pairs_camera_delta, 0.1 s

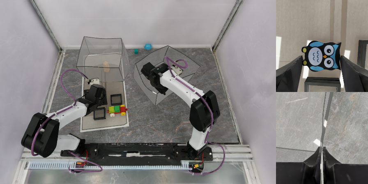R 150 -15 953, 47 5 88, 64 66 -38, 3. L -241 48 1036, -12 -24 96, 99 -12 9, 66. Camera 966, -1 -49 -87

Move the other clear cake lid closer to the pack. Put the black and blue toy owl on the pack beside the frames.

R: position x=+3 y=-1 z=-2 rotation rx=-0.2 ry=+0.2 rz=-0.6 grip=-3 | L: position x=+6 y=+3 z=+8 rotation rx=+0.1 ry=+1.6 rz=+0.8 grip=-41
